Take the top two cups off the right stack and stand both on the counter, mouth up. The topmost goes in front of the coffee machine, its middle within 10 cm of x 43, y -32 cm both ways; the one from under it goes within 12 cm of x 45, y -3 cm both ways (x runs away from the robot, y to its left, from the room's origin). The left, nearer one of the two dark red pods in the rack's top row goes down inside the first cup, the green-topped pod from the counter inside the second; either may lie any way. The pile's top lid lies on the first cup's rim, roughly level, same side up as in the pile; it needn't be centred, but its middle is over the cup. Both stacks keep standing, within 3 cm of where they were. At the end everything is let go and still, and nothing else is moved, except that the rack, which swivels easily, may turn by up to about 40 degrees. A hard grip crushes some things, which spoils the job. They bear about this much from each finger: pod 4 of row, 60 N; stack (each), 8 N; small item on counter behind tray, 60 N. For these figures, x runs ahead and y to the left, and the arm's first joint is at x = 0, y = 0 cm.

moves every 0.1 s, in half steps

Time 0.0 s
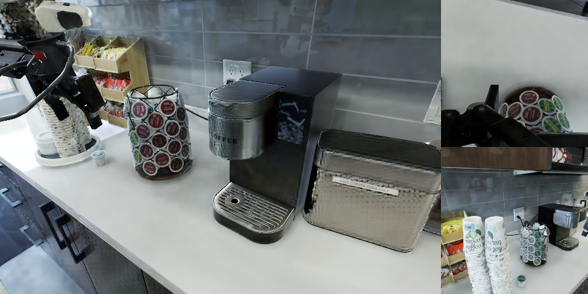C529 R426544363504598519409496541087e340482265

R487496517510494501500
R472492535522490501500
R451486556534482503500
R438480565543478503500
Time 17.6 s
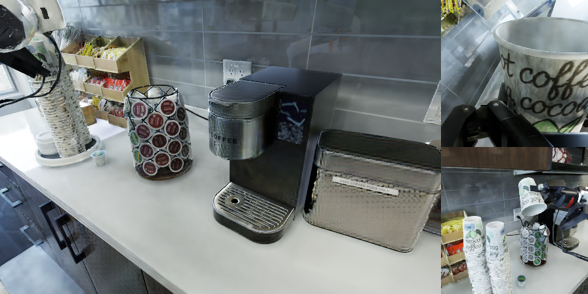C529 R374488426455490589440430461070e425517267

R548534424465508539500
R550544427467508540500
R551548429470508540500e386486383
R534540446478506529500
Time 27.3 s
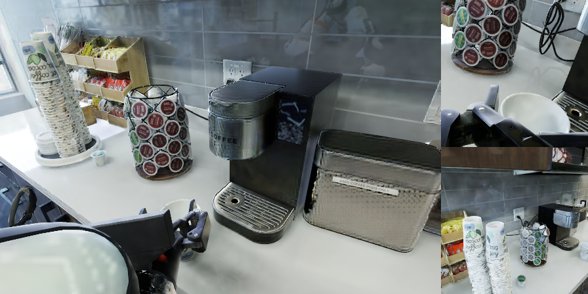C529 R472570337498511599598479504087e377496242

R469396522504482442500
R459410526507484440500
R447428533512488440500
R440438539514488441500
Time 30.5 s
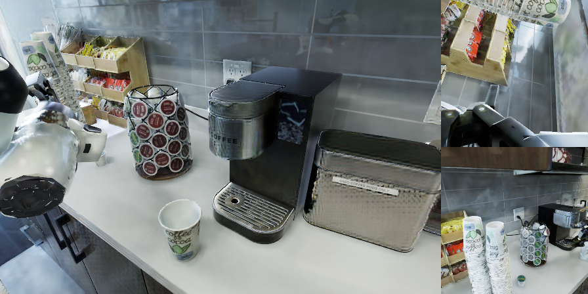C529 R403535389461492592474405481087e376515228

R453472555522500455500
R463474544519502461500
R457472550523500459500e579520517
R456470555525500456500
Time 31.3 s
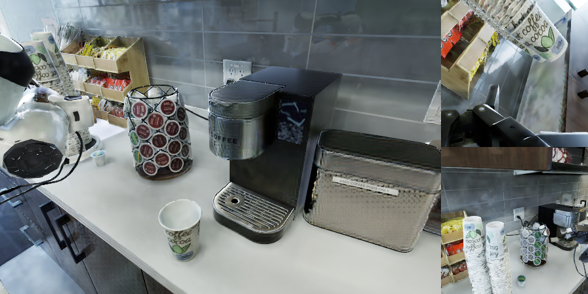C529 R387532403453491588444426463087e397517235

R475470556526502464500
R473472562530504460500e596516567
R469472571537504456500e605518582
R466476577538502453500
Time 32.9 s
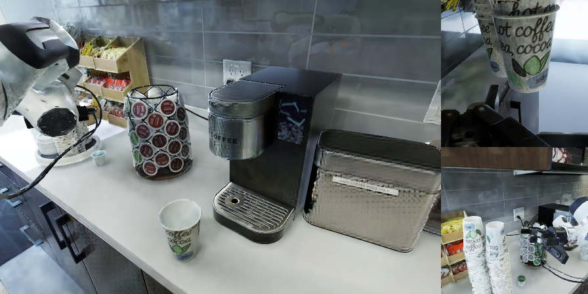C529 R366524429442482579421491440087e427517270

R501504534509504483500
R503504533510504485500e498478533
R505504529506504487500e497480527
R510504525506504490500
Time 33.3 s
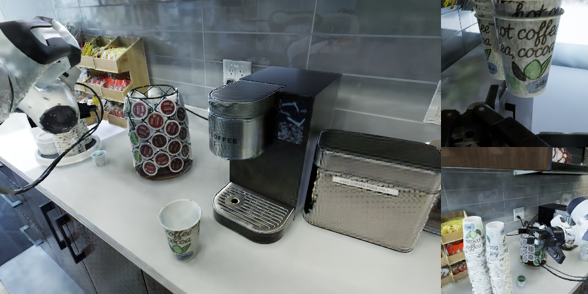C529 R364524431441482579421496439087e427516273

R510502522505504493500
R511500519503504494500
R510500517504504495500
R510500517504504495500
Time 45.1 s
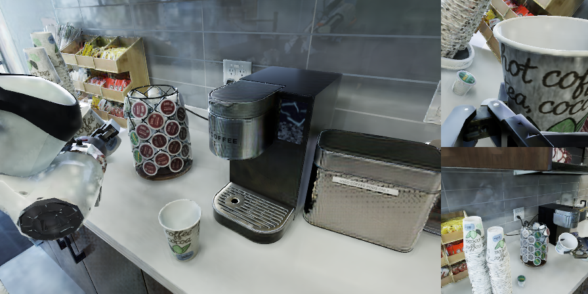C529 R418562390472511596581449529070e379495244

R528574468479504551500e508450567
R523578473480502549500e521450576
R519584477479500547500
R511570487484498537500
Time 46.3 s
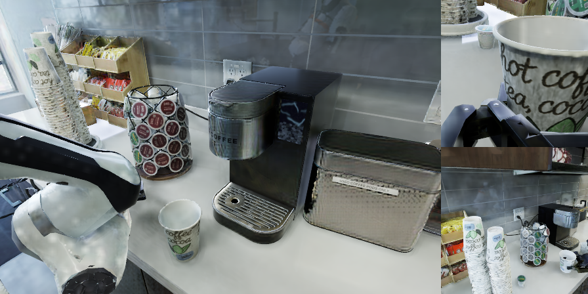C529 R426595383472521594595494530070e396490262

R491514508506502510500
R491514508506504510500
R489512509505504509500
R487508510507504508500
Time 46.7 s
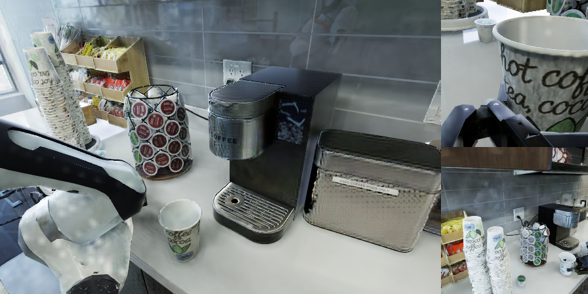C529 R426599383472521594596497529070e399492263

R488506511508504507500
R488506511508504507500
R491506512508504507500
R491500512508504507500
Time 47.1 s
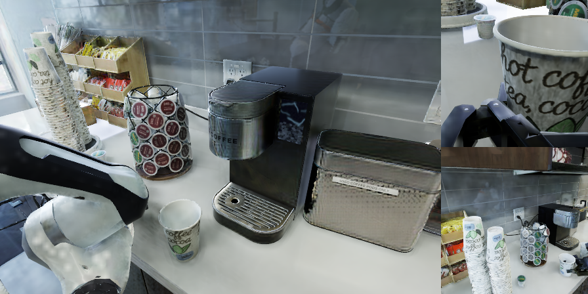C529 R427601383472521594596499529070e401493264

R488498511507502505500
R485496511507502505500
R485496511507502505500
R484494509506502503500
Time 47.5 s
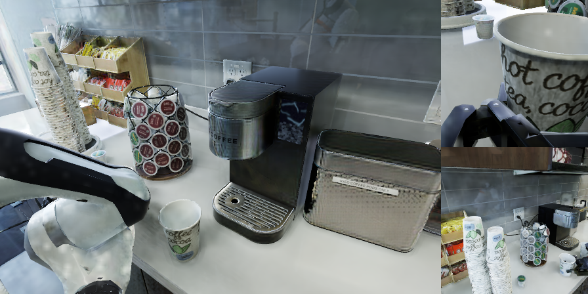C529 R427602383472521594596500528070e402494263

R484494509506502503500
R486494508506502503500
R487494505506502503500
R492496502
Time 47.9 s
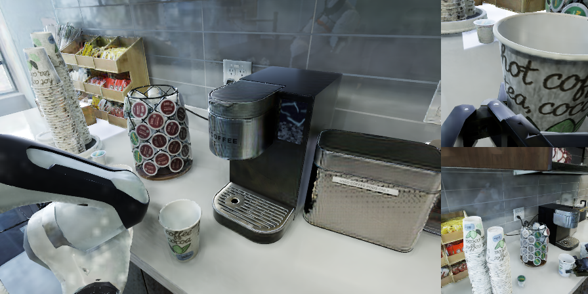C529 R425601384473518594596500528070e403495262

R496498500
hold
hold
hold
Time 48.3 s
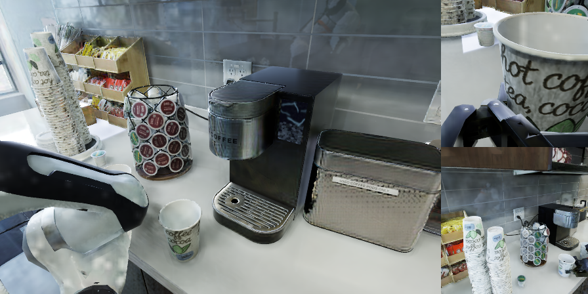C529 R425601384473517595596501527070e404496261

hold
R501500497499500498517
R501500497499500498517
R501500497499500498515
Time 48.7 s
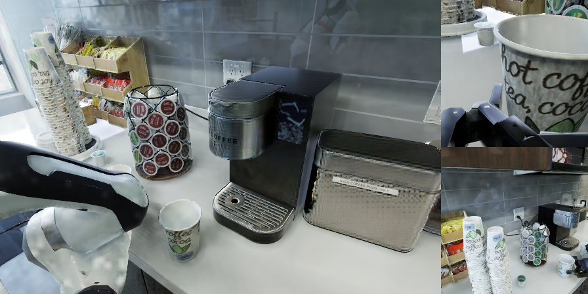C529 R425601384473517595596500527084e404496261

R501498497500500500506
hold
hold
hold
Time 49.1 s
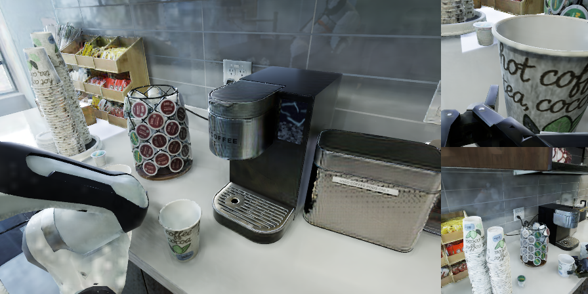C529 R425601384473517595596500527087e403495261

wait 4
R505480476
R513462451
R517432430497502499500
R518410418494506501500
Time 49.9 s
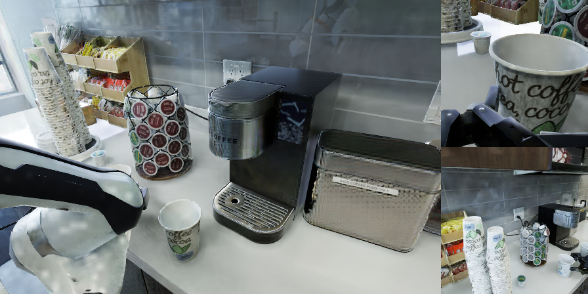C529 R429593379476515596597497525087e394491260

R507394436488512503500
R495390455482516506500
R487382477483522507500e302488453
R493366492485528506500e299522427
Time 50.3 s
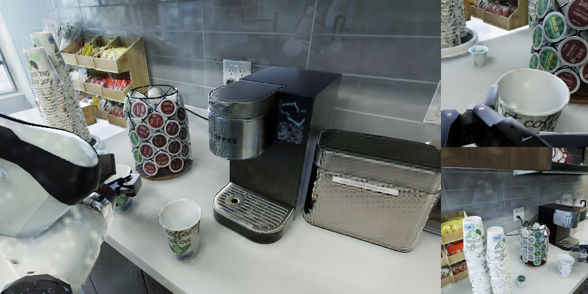C529 R429578373482522596598500518087e369483259

R506352510488538503500e310548415
R515340522491542501500
R519356549493546500500
R523376572493548500500
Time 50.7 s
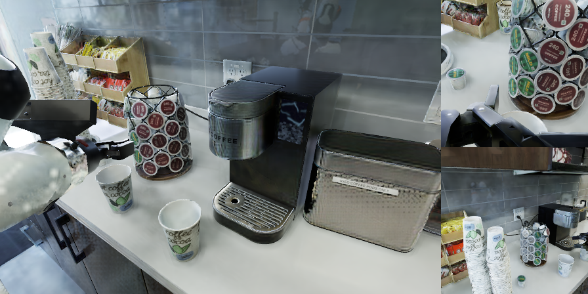C529 R432558378502529596600501497087e348486253

R519412572493540500500
R514444564494528501500
R520462551497520502500
R526468541497516502500
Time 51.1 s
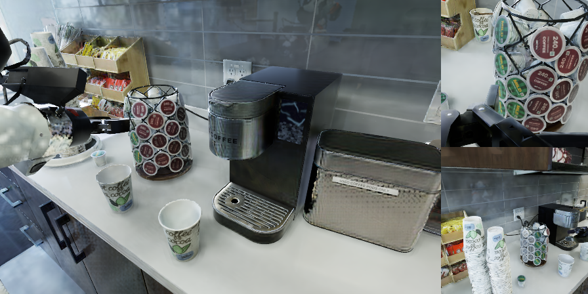C529 R432551387516532593598501483087e348487253

R529474534497512499500
R527476531497510499500
R524476530499510498500
R523476528498510497500
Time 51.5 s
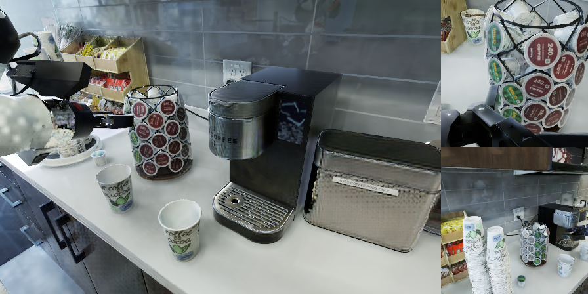C529 R433550390520534592598502478087e350484256

R520474527498510497500
R519476526498508497500
R518476520498506497500
R518480515
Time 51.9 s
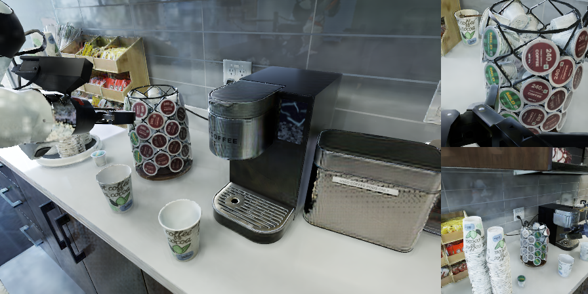C529 R434549392523535591597501476087e350482259

R516480512
R515480510
R512478509
R512478509
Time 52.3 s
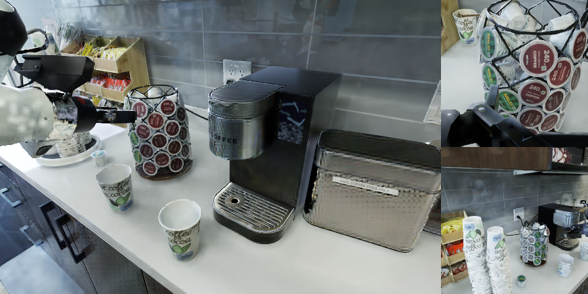C529 R435548393523535591597500475087e351482260

R509482508
R507488505
R505496501
hold
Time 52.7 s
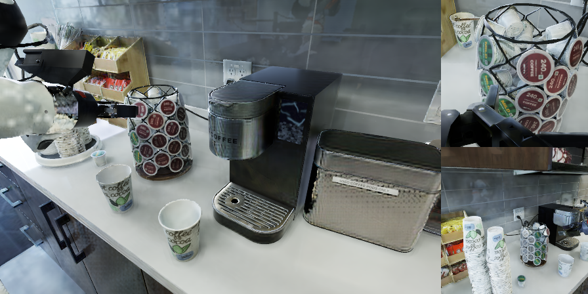C529 R436546394524535591597499474087e352482260

hold
hold
hold
hold
hold
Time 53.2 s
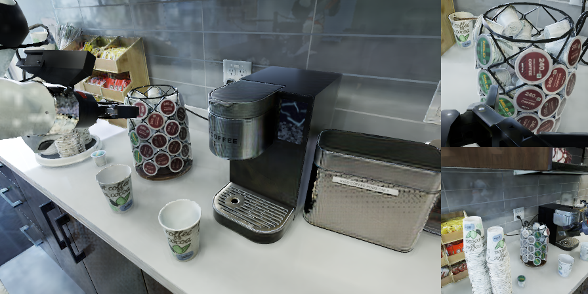C529 R436546394525535591597499474087e352482260

hold
hold
R501506522501500502475
R506512543501500502475
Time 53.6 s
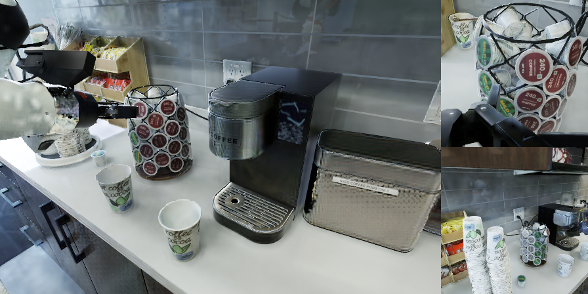C529 R436546394525534591596500474080e353481261

R512518560500500500477
R515522565497500499488
R516522564
R512518549
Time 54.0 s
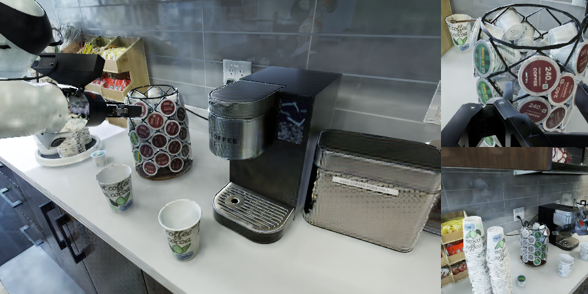C529 R438549402526534590596500473062e356478269

R512514541
R510510533
R508506530
R507506528
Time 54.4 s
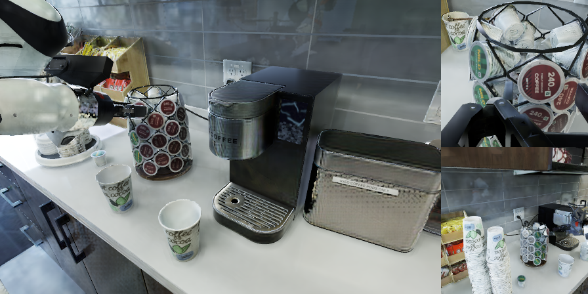C529 R439551406526535590596499473062e358476276

R504506528
R504506528
R506508527
R505506520
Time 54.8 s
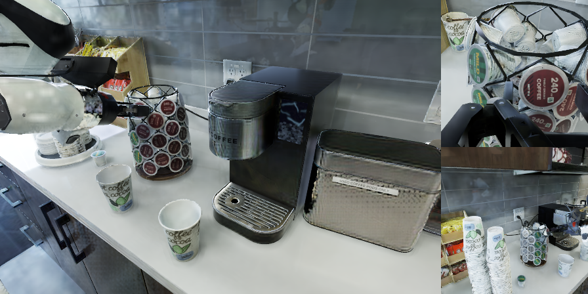C529 R440552409526535590596499473062e359475279

R503504517
R502500511
R501498509
R500498507
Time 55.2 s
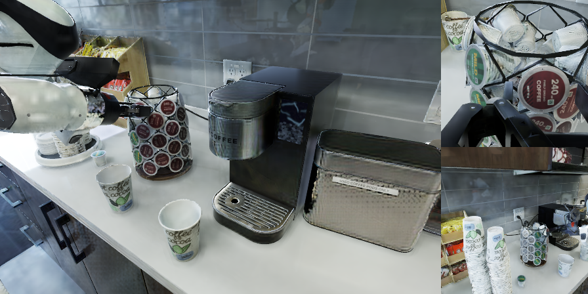C529 R440552410526536590596499473062e360474281

R499498505
hold
hold
hold
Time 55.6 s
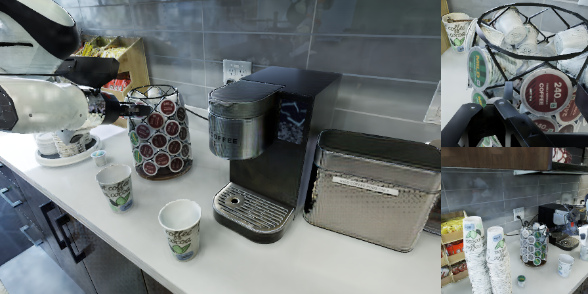C529 R440552410525535590596499474062e359474281

hold
hold
hold
hold
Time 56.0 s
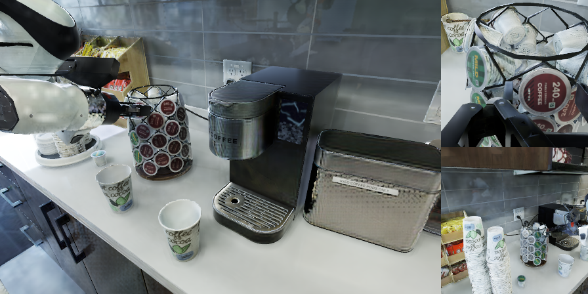C529 R440552410525535590596499473062e359474281

R498500501501500502460
R498500501501500502460
R498500501501500502460
R499500498501500502460
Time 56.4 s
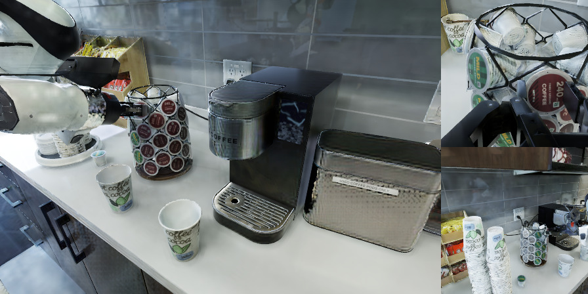C529 R440552410525535590596499473036e359474281

R497500499501500502460
R495502503501498502468
R490502506500498500479
R488502507500496500488
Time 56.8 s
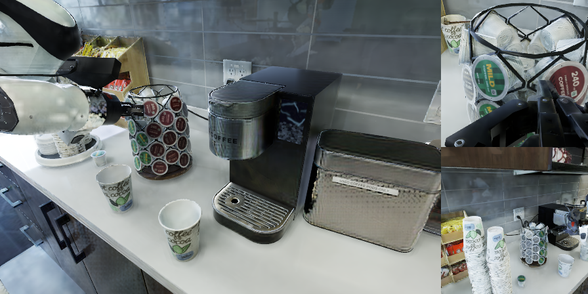C529 R441552410526534590596500472001e359474281

R490502506
R490502506
R492502502
R494504501
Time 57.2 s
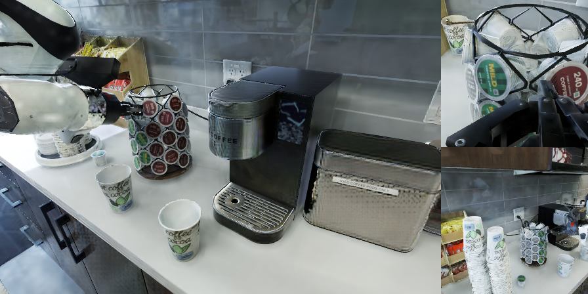C529 R441552410525534591596500473000e359474281

R496504500
R496504500
R496504500
R496504500
R491496480
R485488458
R480480438
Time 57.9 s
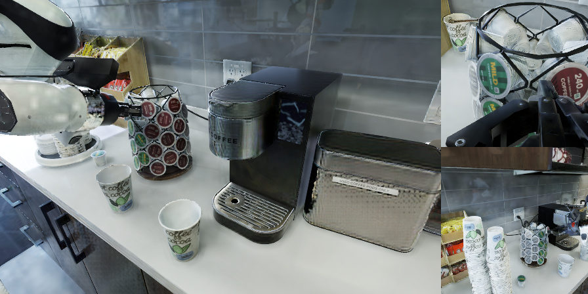C529 R439552409524535591597500474000e358475279

R481468423
R489464405497498499500
R493466391494494497500
R508480394486484496500
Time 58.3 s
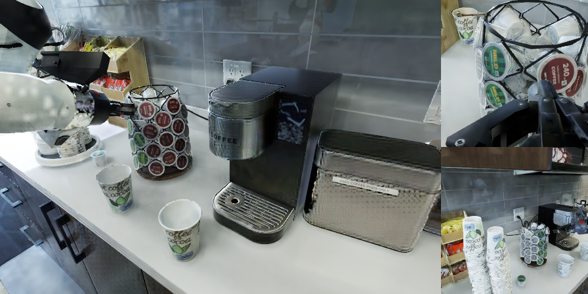C529 R438548399520538590598499479000e355478268

R521492400481474495500
R530502409475466496500
R540512413472462495500
R550518411468464497500
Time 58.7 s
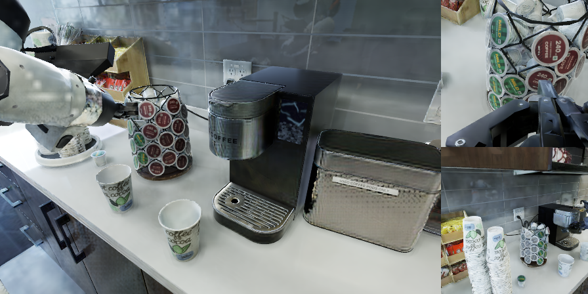C529 R440549387504548587600494499000e352481261

R559516418469464495500
R565514425466464494500
R570516430466462494500
R573516430464462493500
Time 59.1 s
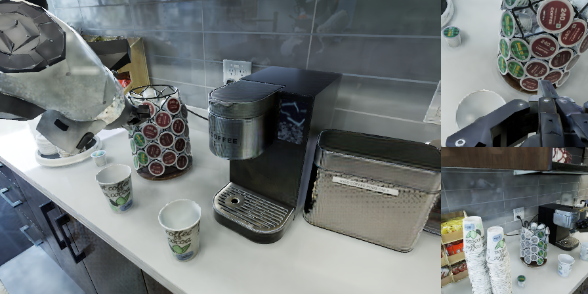C529 R445551377488561578598494520000e354479267

R575516429464460493500
R576518428464460490500
R576518428463458489500
R575520429463458484500
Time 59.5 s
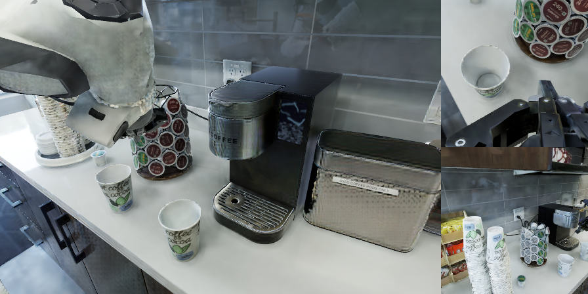C529 R452554367475574563591497541000e362475277

R574520432464458482500
R571522436465460479500
R567524436464462477500
R564526438463464473500
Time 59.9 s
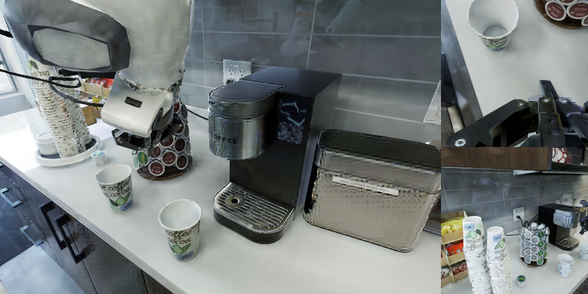C529 R459559359473586543582498558000e368474287

R562526439464464470500
R558526444466466469500
R557526446467468466500
R556524454471470466500
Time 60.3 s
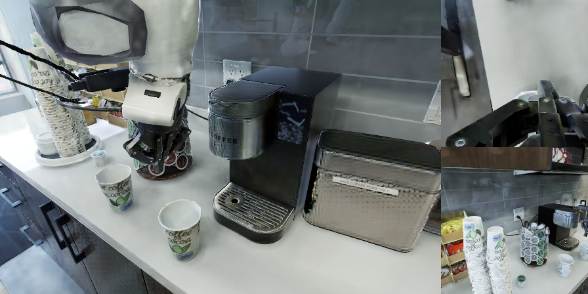C529 R465564352480596521571499570000e371474291

R552522458475474468500
R545518462480476473500
R534512471488482479500
R529510474492486482500
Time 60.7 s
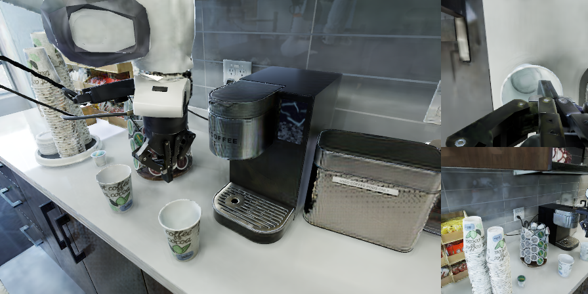C529 R469568349488599509564501577000e371474293

R527508475493486483500
R526508473493486483500
R526506473493486483500
R524506474493486483500
